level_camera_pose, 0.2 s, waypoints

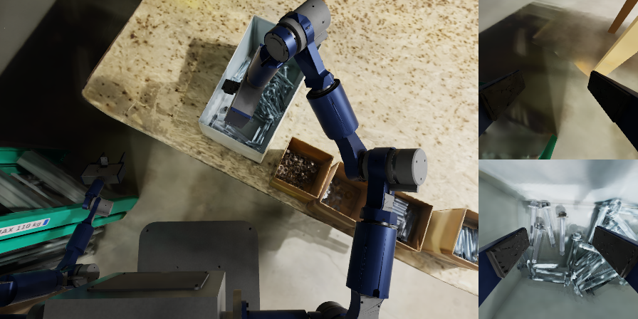R -5 668 290, -22 97 9, 39 0 92, 85. L -575 1258 307, -3 66 75, 100 2 2, 86. Base. Camera 735, 0 97 22, 100 0 0
R499667323478597509539500592085 L356814327497566575600502502086 B500500500

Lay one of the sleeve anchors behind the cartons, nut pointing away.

R499667323478597509539500592046
